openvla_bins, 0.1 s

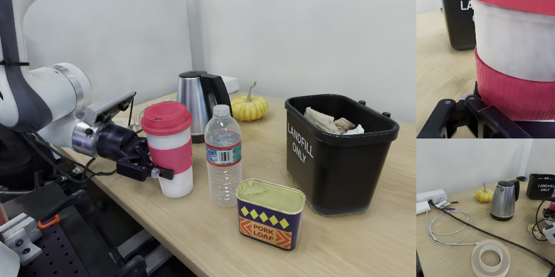R -58 51 520, 95 28 -15, -27 45 -85, 77. Camera 341, -8 -89 -45

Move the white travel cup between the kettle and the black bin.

128 128 128 128 128 128 103
